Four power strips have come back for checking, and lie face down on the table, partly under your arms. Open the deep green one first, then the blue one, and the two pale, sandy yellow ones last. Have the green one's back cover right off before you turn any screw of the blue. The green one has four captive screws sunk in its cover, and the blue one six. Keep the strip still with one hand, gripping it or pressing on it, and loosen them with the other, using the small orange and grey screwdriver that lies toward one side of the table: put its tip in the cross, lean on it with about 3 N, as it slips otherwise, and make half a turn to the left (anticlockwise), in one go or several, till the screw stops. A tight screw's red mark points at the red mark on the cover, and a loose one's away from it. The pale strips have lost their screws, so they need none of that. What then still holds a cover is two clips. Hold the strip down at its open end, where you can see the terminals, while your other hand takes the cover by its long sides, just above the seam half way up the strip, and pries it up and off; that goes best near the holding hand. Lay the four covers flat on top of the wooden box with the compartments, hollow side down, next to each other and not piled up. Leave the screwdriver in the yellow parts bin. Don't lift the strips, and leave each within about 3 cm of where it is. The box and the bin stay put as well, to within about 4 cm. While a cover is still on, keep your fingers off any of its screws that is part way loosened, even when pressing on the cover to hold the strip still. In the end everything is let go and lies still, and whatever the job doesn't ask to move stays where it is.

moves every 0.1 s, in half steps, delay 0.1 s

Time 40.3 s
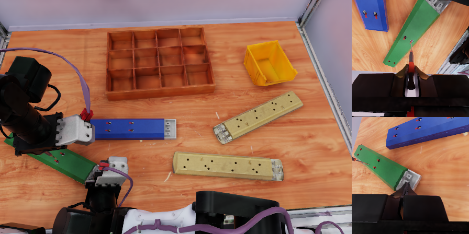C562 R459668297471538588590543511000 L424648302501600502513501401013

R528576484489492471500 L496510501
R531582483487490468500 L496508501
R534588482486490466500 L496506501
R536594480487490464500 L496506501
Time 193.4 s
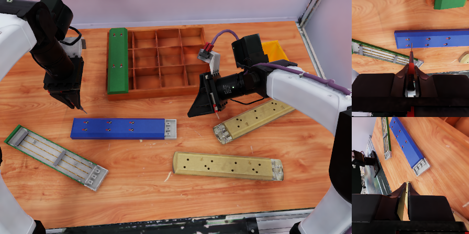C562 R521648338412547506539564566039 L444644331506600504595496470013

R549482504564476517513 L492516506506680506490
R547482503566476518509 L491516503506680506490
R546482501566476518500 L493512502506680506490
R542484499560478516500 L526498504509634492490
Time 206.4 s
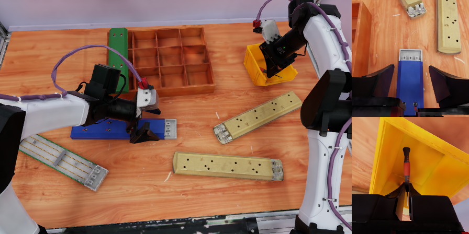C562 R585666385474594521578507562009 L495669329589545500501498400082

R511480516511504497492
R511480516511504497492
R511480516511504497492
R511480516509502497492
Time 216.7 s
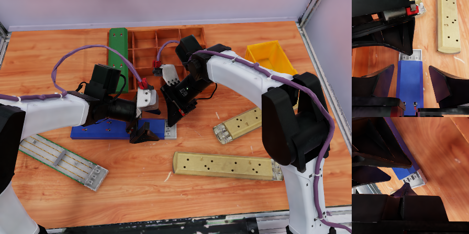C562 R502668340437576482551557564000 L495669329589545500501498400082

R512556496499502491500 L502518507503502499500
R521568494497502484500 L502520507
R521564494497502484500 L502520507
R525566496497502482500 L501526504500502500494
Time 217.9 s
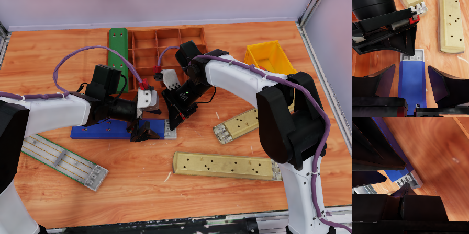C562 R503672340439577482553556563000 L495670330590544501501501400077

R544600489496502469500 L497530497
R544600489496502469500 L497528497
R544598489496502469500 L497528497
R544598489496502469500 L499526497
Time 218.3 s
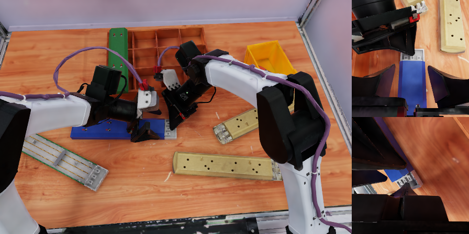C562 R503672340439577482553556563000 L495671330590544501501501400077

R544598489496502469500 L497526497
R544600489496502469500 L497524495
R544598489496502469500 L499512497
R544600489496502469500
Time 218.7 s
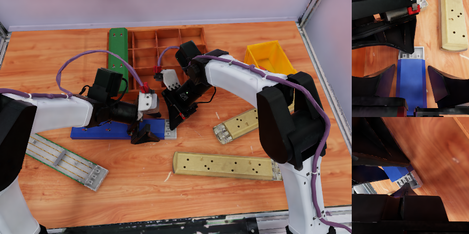C562 R503672340439577482553556563000 L495675329589545499500499400077

R544598489496502469500 L502496501
R544598489496502469500 L502496501
R544600489496502469500 L502496501
R544598489496502469500 L502496501
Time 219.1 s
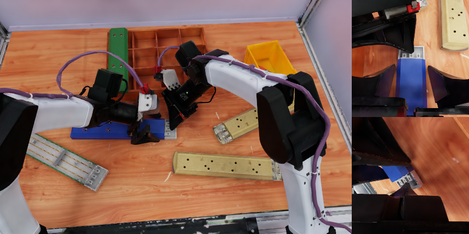C562 R503672340439577482553556563000 L495674329589545500500499400077

R544598489496502469500 L503496499
R544598489496502469500
R544598489496502469500 L502498501500502500460
R544600489496502469500 L500498500500500500460
R544600489496502469500 L499498502500500500460
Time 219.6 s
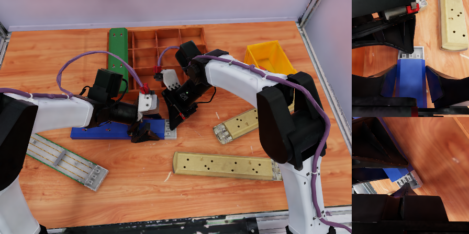C562 R503672339439577482553556563000 L495674329589545499500500400063

R544598489496502469500 L500498500500500500460
R544600489496502469500 L500498500500500500460
R544600489496502469500 L500498500498500499460
R544598489496502469500 L502490501499500491490
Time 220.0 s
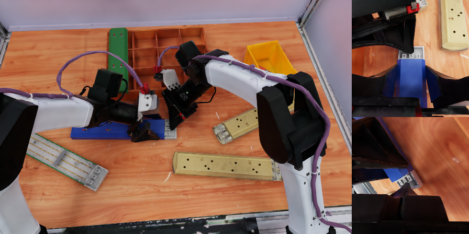C562 R503672339439577482553556563000 L495674329589545500500500400063

R544600489496502469500 L504482501499500483490
R544600489496502469500 L504472499499502477490
R544600489496502469500 L506462500501502473490
R544600489496502469500 L506454500499502472490
R544600489496502469500 L508444501499502472490
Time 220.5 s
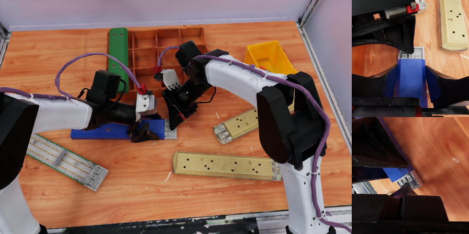C562 R503672339439577482553556563000 L495674329591541500500500400063

R544598489496502469500 L508446501498502474490
R544598489496502469500 L508446501497504476490
R544600489496502469500 L508446501499504478490
R544600489496502469500 L508446501499504478490
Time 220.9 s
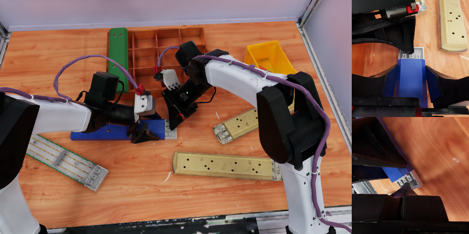C562 R503672339439577482553556563000 L495674329592539501501500400063

R544600489496502469500 L508446501499504478490
R544600489496502469500 L508446501499504478490
R544600489496502469500 L508448501501506479490
R544600489496502469500 L510450501502508482490
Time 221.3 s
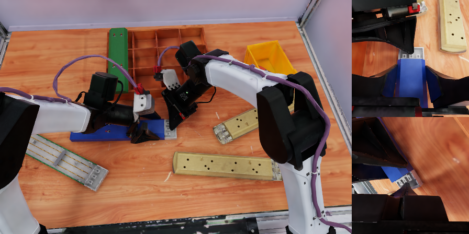C562 R503672339439577482553557563000 L495674329593538502503496400063

R546602490496502467500 L510452501506508483490
R547602491497502465500 L512452502511510485490
R549604491497502465500 L514454503513512485490
R552604490497502465500 L516456503515512486490
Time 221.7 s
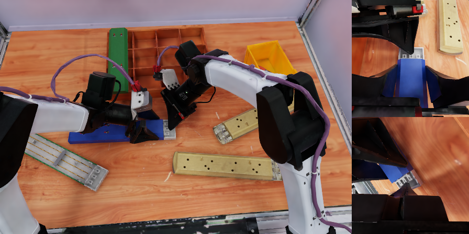C562 R502672339438576481552558563000 L494673329593537502505492400063

R552604490497502465500 L516458503517512487490
R552604490497502465500 L516458503517512487490
R551604492497502465500 L520466503515512492490
R552604490497502465500 L525476502516512497490
R552604490497502465500 L520484503514510503490
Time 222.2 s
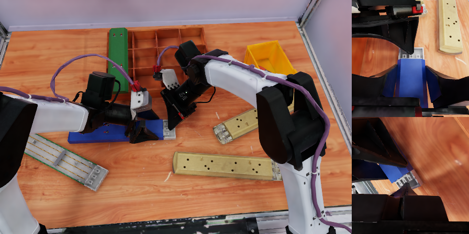C562 R502672339438576481552558563000 L494673329593537501504493400063

R551604492497502465500 L516492503513510506490
R551606492497502463500 L513498504509508509490
R553606492497502463500 L511504506508506513490
R553604492497502463500 L509510505506504515490
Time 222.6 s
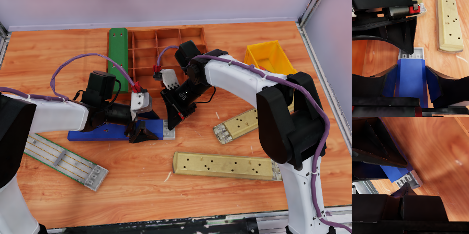C562 R502672339438576481552558563000 L494673329592538500501496400063

R551604492497502463500 L507510504506504515490
R553602492499502464500 L507510504504502512514
R551602492499502464500 L507508504503502511510
R553602492499502464500 L507508504503500511509
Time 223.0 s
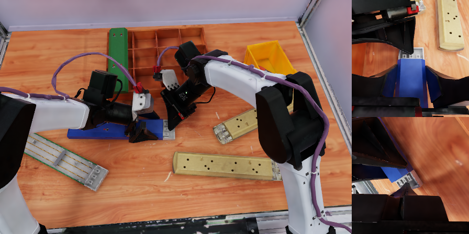C562 R502672339438576481552558563000 L497663332595532500497508400073

R554600491497502465500 L494552492489494521500
R552600490497502465500 L479624470468488533500
R551600487497500465500 L480628470468490533500
R551600487497500465500 L475624473465488535500
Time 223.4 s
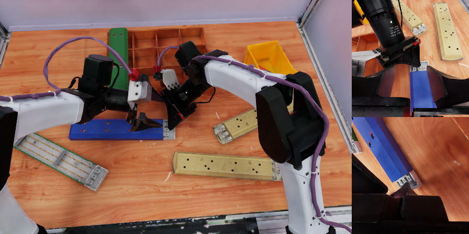C562 R502672340438576482552558562000 L498660333595530499495513401072

R553600488497500465500 L465612480463486536500
R553600488497500465500 L460594487466484533500
R553600488497500465500 L459576497473482531500
R553600488497500465500 L464568501478482528500
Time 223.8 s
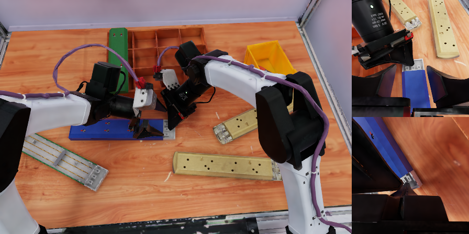C562 R502672340438576482552558562000 L499666329594534494492506401072

R553600488497500465500 L467566504478482527500
R553600488497500465500 L466566506480482527500
R553600488497500465500 L466564506480482527500
R553600488497500465500 L468560506481482525500
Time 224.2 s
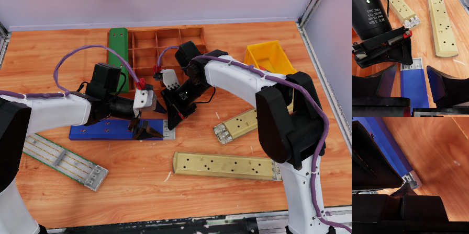C562 R502672340438576482552558562000 L498668329593536494492503400072

R553600488497500465500 L472546508487484521500
R551600487497500465500 L477528511492488516500
R553600488497500465500 L486514510496490511500
R553600488497500465500 L494506506498494506500
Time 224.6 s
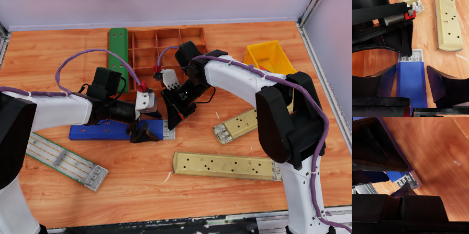C562 R502672340438576482552558562000 L494673329590543497498497400072

R553600488497500465500 L497504501
R553600488497500465500 L500500500
R553600488497500465500
R551600487497500465500
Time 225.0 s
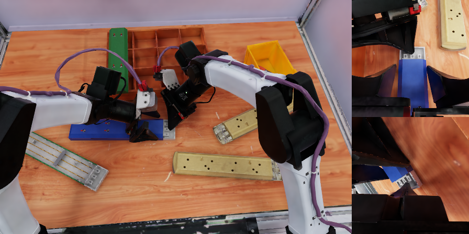C562 R502672340438576482552558562000 L494674330589545498500497400072

R553600488497500465500
R553600488497500465500
R553600488497500465500
R553600488497500465500 L501496496
R553600488497500465500 L503494492
R553600488497500465500 L503494492501502498460
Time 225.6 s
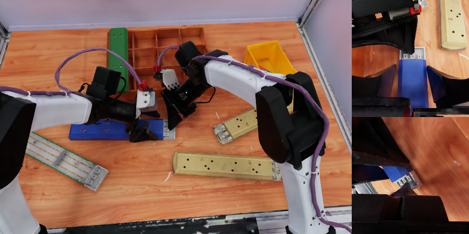C562 R502672340438576482552558562000 L494674330589545498500496400072

R553600488497500465500 L501496492501502498460
R551600487497500465500 L501494496504502499460
R553600488497500465500 L501494498504502499460
R553600488497500465500 L501494498504502499460
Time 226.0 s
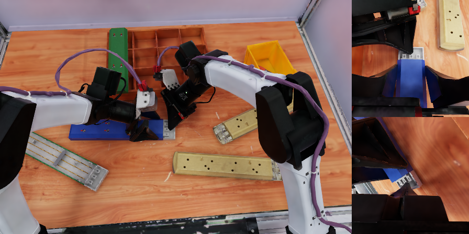C562 R502672340438576482552558562000 L494674329590544497500494400063

R553600488497500465500 L503486499505502491490
R553600488497500465500 L505478497503502484490
R553600488497500465500 L505470497503502478490
R553600488497500465500 L507460498504502474490
R553600488497500465500 L509452499503502473490
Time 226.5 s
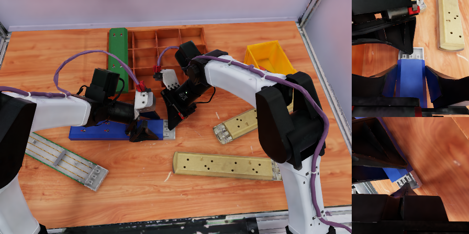C562 R502672340438576482552558562000 L494674329592540499501496400063

R553600488497500465500 L511442499503502473490
R553600488497500465500 L511444499501504477490
R553600488497500465500 L511444499503506480490
R553600488497500465500 L511446499504506482490
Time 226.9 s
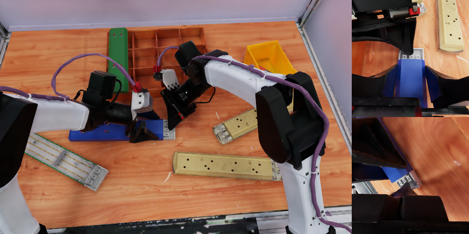C562 R502672340438576482552558562000 L494673329593537500503494400063

R553600488497500465500 L511446499506508483490
R553600488497500465500 L511446499506508481490
R553600488497500465500 L511446499506508481490
R553600488497500465500 L511446499506508483490
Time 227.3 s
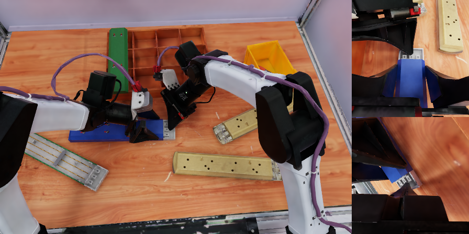C562 R502672340438576481552558562000 L494673329593537500503493400063

R553600488497500465500 L511448499508508484490
R553600488497500465500 L511448499508508484490
R553600488497500463500 L511450499509510484490
R554600491497502463500 L512450502511510485490
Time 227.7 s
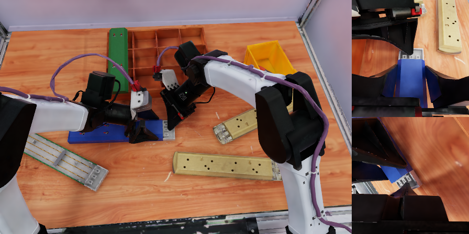C562 R502672339438576481552558563000 L494668329595532500502494400063

R554600491497502463500 L514458503511510487490
R554600491497502465500 L511514499
R554600491497502465500 L498576493482494517490
R554600491497502465500 L492596491476490521490
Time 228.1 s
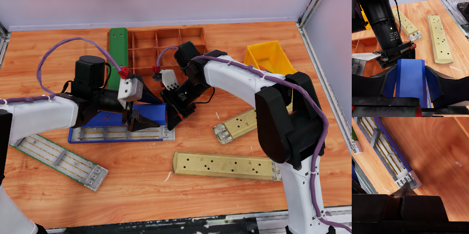C562 R502673339438576481552558563000 L497657330598521496495505400063

R554600491497502465500 L492588493478490522490
R554600491497500465500 L489570496483488520490
R554600489497500465500 L489548503491488516490
R553600488497500465500 L489530507498490512490
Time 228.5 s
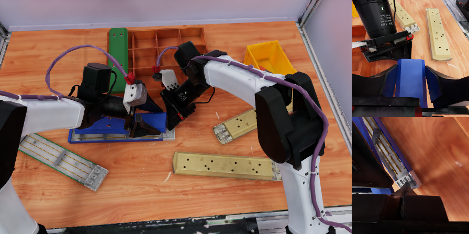C562 R502673339438576481552558563000 L496664328597526495496496400063

R553600488499500466500 L491520508501492509490
R553600488499500466500 L494512504500496506490
R554600491497500465500 L497506501
R554600491497502465500
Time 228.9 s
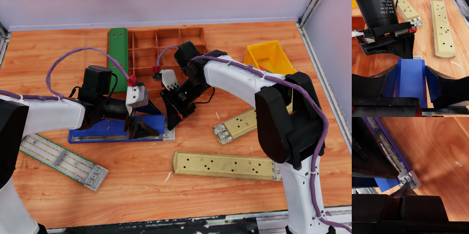C562 R502673339438576481552558563000 L495667329595530498500496400063

R554600491499500466500
R553600488497500465500
R554600489497500465500
R543572491499500472500 L502496501
R531542496500500481500 L502496501
R520516496501500490500 L502496501
R520512498501500490500 L502496501
R513484498502500494500 L502496501
R507456498503498499500 L502496501
R502432501504500501500 L502496501
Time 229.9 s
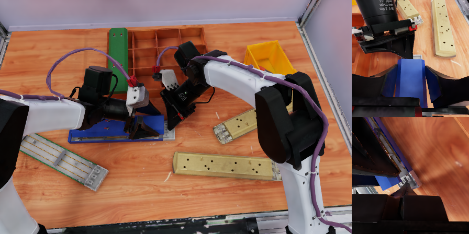C562 R502672339438576480552558562000 L495667329595531498500496400063

R510396508506500502500 L499450502503500503490
R521368511508500503500 L497404501504500508490
R548378501509502503500 L497378514506494508490
R574404487509502503500 L498364531509486509490
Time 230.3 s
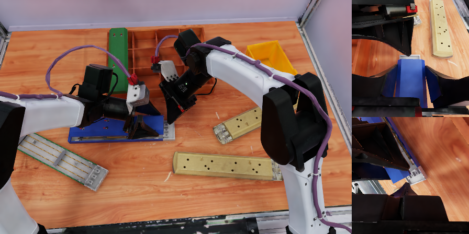C562 R502658341437576483550557565000 L495660329595532497499495400063

R593438474508502501500 L493390534506480513490
R596474465508502501500 L487442540497472514490
R590500456512500502500 L482476547494466511490
R587514453518500504500 L481488557495460509490
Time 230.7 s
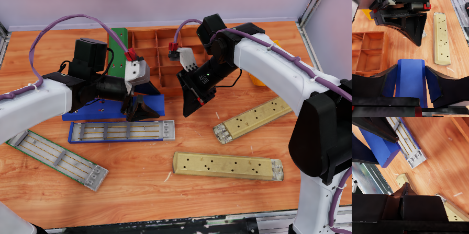C562 R518651334437576486552555566000 L495648335593536507508498400063

R561508476519500506500 L484484554499466504490
R557504487527500509500 L485480563503464503490
R560506491528500510500 L485480571504460499490
R575514472527500509500 L481480582506456500490
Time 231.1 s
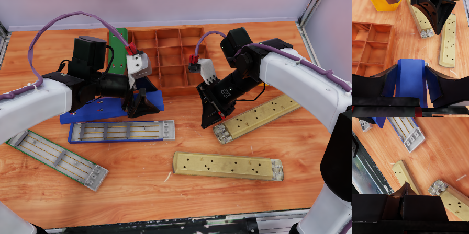C562 R527651329436576491551551569000 L494648339591538516519496402063

R559506482523500508500 L484482575506462500490
R556504485525498508500 L481486576506460500490
R557508481527496509500 L479488582504458499490
R570516467524498510500 L478482592507454498490
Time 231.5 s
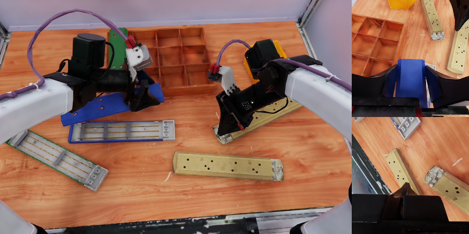C562 R539652324434575499550545574000 L494649346587540529534495406063

R559512475520500509500 L479478582509462499490
R556510479523498508500 L478474585509460497490
R556512477525496508500 L477470589511458497490
R571518463525496508500 L474472597511454497490
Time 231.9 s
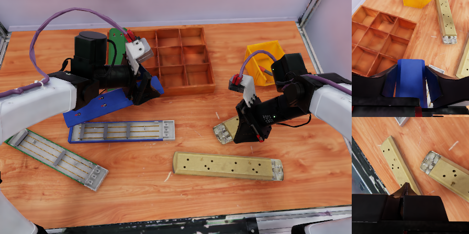C562 R547652319432573506550540577000 L493650353583541539545495411063

R558512471518498508500 L477472583511460497490
R554512470518496508500 L477472583511458497490
R553514461516494508500 L476470585511456497490
R567520444516494509500 L475466595511452497490
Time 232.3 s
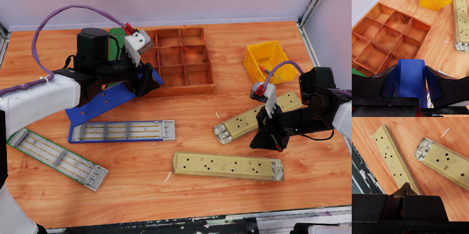C562 R560653315431571516551531580000 L491651362574542552559496419063

R554516453512496508500 L480466580511460497490
R550516451514492509500 L477466581512458496490
R547520448516490509500 L477466583512456496490
R555522442515492511500 L478466592512454496490
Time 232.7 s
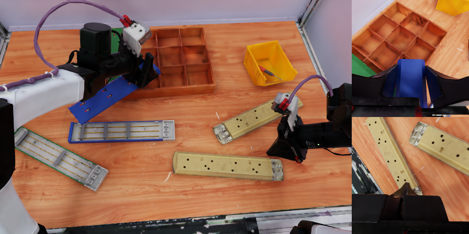C562 R570654311430568521550525583000 L489651369566543562569497428063

R549542447513496511500 L475466606512446496490
R528560454511492512500 L473466613512440496490
R502556463503490511500 L469466618512434496490
R491536476501492509500 L466468620511430497490
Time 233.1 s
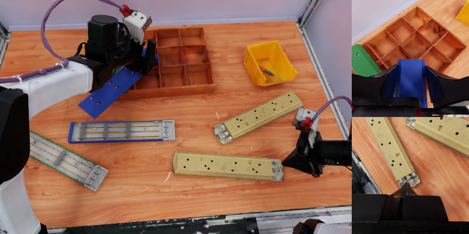C562 R578661304428565524549523584000 L488651385549542576585499447063

R492514493504496506500 L461470616509428497490
R493508496503498505500 L458472614507426498490
R490508492500500506500 L453476609507426498490
R491506491497502508500 L450478606505426497490
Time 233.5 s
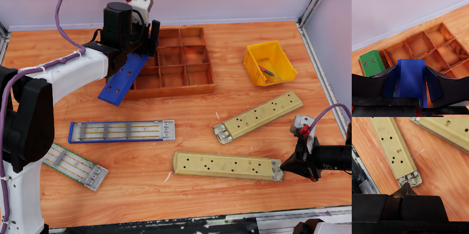C562 R578662305428565524547520586000 L487650400529541587595500468063

R491506491497502508500 L449488601505428497490
R494504494496502505500 L449494595505430497490
R495504496 L454496567503442499490
R497502497 L459516541502456501490
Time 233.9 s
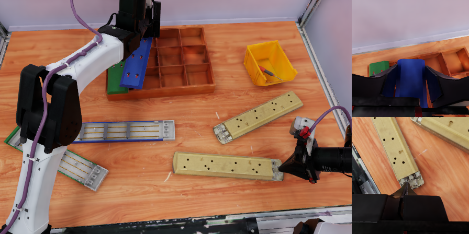C562 R577662304426563524547522586000 L485651417506539592600500494063

L463524521500468500490
L472522522504474499490
L477510524507478498490
L478500520509482497490
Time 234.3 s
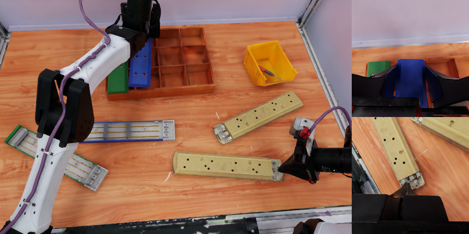C562 R577662304426563524547522586000 L483660419497543590600502502063

L478492514509484497490
L481482513512486496490
L481482513512486496490
L481488513512486496490
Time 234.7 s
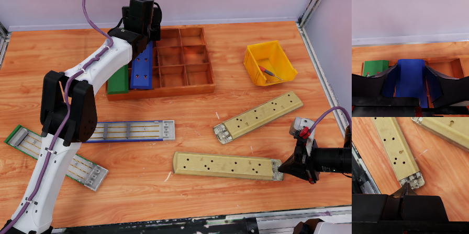C562 R577662304426563524547522586000 L483661419497543590600502502063

L482494511512486496490
L482496511512486496490
L482496511511486497490
L481490513512486496490
